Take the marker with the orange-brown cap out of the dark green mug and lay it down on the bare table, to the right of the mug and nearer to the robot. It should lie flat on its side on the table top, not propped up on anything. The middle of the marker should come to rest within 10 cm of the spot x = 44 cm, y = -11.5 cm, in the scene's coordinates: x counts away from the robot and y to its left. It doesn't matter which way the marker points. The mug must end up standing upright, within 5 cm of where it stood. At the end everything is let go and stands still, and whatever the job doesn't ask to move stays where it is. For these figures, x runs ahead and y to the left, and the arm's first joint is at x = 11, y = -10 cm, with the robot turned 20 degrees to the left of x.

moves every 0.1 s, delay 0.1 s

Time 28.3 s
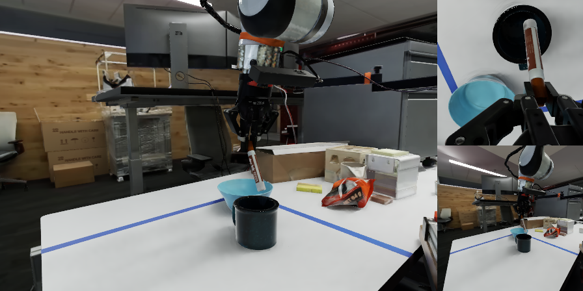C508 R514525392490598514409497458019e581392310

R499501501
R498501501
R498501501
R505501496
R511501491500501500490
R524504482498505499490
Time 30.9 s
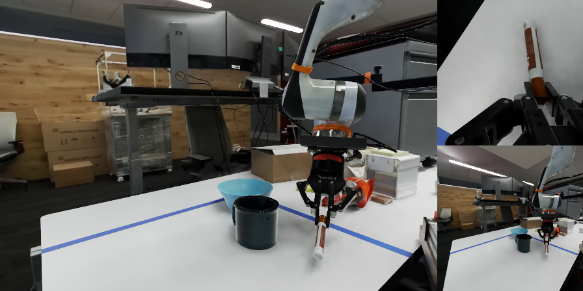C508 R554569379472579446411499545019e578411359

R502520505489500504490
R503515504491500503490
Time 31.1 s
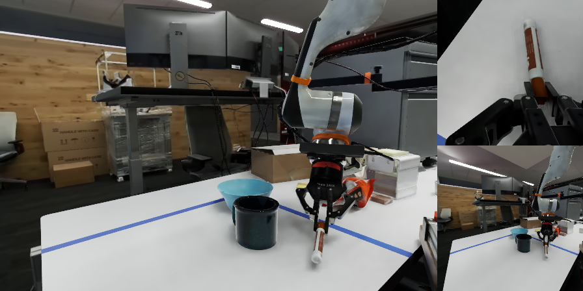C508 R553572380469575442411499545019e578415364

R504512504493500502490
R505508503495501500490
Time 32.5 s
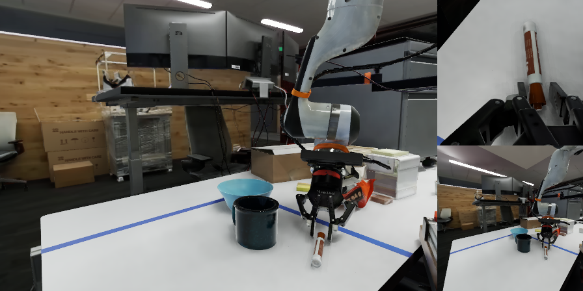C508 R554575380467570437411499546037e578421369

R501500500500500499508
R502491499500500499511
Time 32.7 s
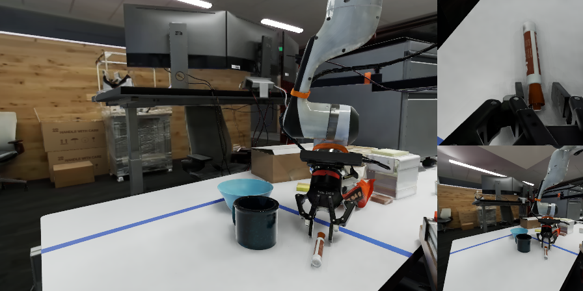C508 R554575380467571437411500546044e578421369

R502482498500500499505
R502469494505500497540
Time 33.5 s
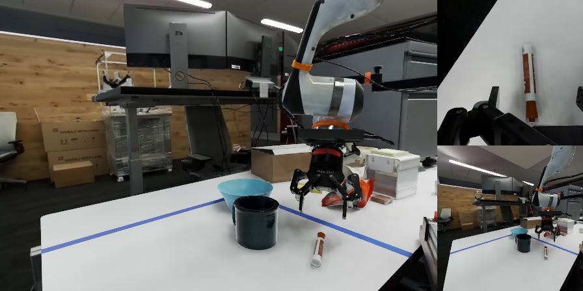C508 R553561377471578444411500546088e578407354

R507497494504500498500
R506500496503500498500
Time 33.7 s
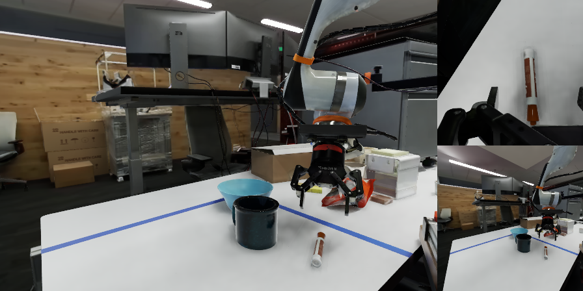C508 R554560376472578444411500546088e578405352

R505500497503500498500
R504499497
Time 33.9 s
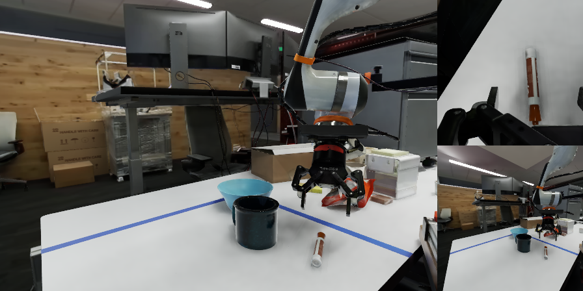C508 R554560376472579445411501546088e578405352

R502497498
R500497499
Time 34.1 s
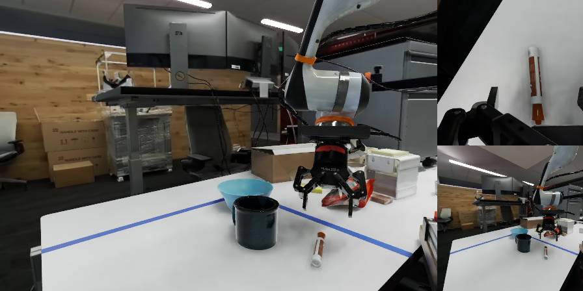C508 R555560376473580446411501546088e578405351

R499497500
hold
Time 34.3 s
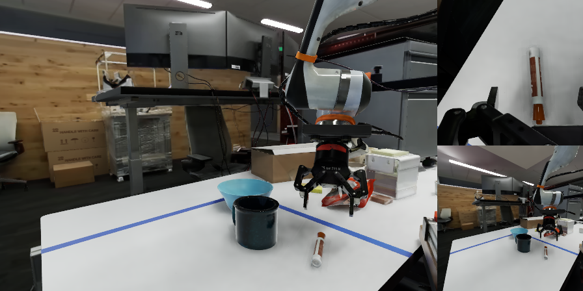C508 R555560376473580447411501546088e579404350

hold
hold
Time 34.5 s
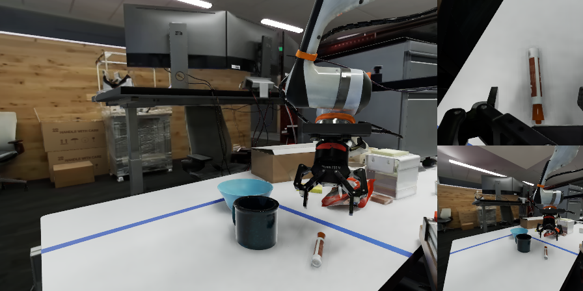C508 R555559376473580447411500546088e579404350

R500502500
R500502500
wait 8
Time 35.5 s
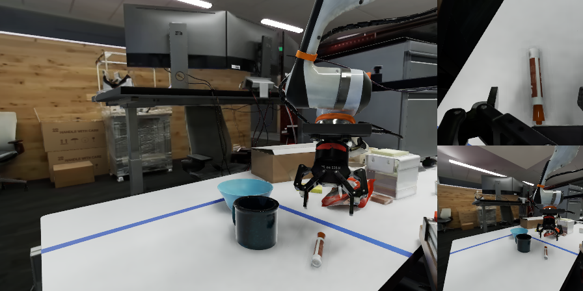C508 R555560375473580446411501546088e579404350

hold
R499500502
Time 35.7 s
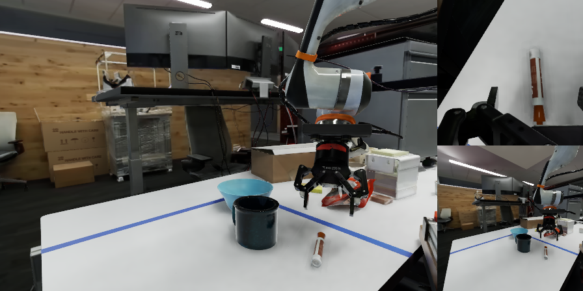C508 R555560375473580446411501546088e578404350

R499500502
R499500502
R500500502
hold
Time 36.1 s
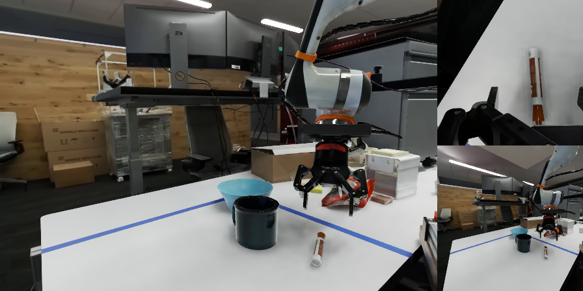C508 R555560375473580446411501545088e578404350

done
